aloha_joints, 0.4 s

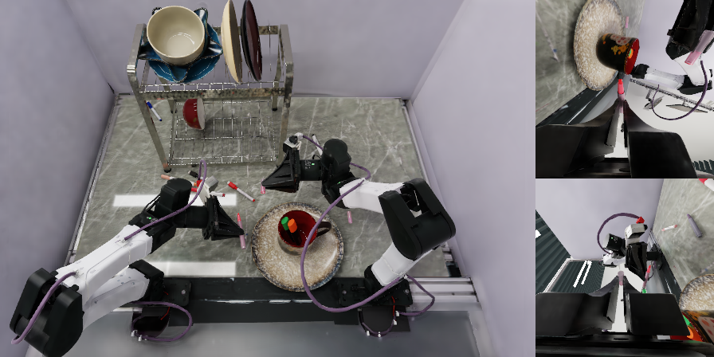R joints 25 94 39 52 -64 90, 237 -4 226, 0 100 -2, -3 -2 -100, 10. L joints -30 53 22 -5 46 -66, 131 69 154, 14 -90 -41, 12 -39 91, 10. Camera -184 8 956, 51 -2 -86, -1 -100 2
[-0.522, 0.934, 0.384, -0.091, 0.797, -1.145, 0.11, 0.435, 1.632, 0.689, 0.901, -1.121, 1.574, 0.12]

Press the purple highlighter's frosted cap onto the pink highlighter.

[-0.667, 1.243, 0.389, 0.823, 0.917, -1.558, 0.00, 0.435, 1.632, 0.688, 0.906, -1.121, 1.574, 0.00]
